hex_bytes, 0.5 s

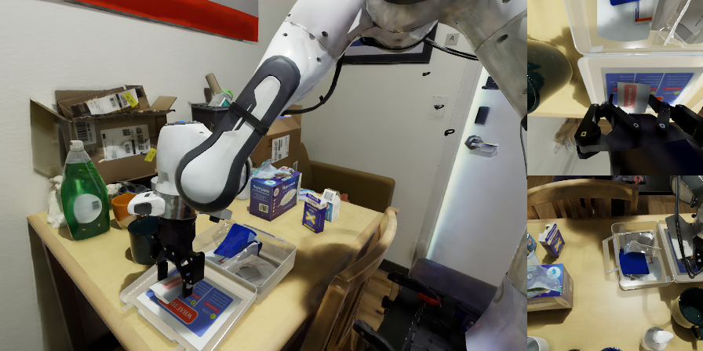R -170 416 454, -7 99 -12, 82 -1 -58, 80. Camera 451, 2 32 95, 100 -5 0

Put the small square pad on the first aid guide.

8028067FE8008008001B6
